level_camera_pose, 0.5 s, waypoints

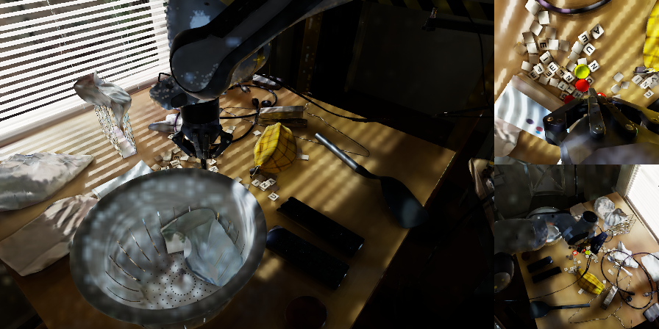R -90 475 555, 0 100 -9, 100 -1 -9, 0. Camera 529, 0 65 76, 100 -1 0
R477619389500600491600499491000

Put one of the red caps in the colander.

R477619389500600492600499491040
